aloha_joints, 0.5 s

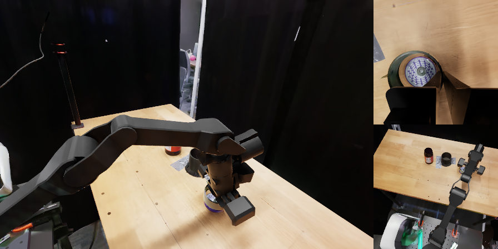R joints -9 145 132 -61 0 0, 543 -91 43, 26 -5 -96, -16 -99 1, 3. Camera 247 -324 474, 48 74 -47, 86 -51 6
[-0.163, 2.525, 2.300, -1.072, 0.007, -0.008, 0.03]

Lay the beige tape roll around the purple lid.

[-0.163, 2.509, 2.177, -0.957, 0.003, -0.012, 0.00]
